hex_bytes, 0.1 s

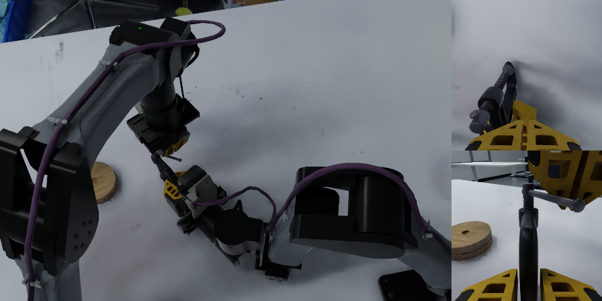R -94 750 309, -68 7 73, 73 0 69, 13. L -97 696 353, 4 99 -11, 79 3 61, 0. Camera 806, 0 90 44, 100 0 0

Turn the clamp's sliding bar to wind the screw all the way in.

801804806800800800FFF7C27578038207DD7E1FFF
